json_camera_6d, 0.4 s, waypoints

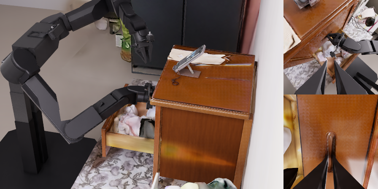R 116 21 2088, 99 12 7, 14 -82 -55, 11. L 27 -160 2112, 29 95 3, -86 28 -43, 19. Base. Camera 1509, 0 -84 -55
{"right": {"position": [0.116, 0.021, 2.088], "rotation": [0.007, -0.552, 0.834, 0.141, -0.825, -0.548], "gripper": 0.011}, "left": {"position": [0.027, -0.160, 2.112], "rotation": [0.425, -0.098, -0.900, -0.856, 0.280, -0.435], "gripper": 0.019}, "base": [0.000, 0.000, 0.000]}

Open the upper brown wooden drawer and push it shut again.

{"right": {"position": [0.115, 0.023, 2.086], "rotation": [0.028, -0.543, 0.839, 0.149, -0.828, -0.541], "gripper": 0.011}, "left": {"position": [0.027, -0.160, 2.112], "rotation": [0.425, -0.096, -0.900, -0.856, 0.280, -0.434], "gripper": 0.019}, "base": [0.000, 0.000, 0.000]}
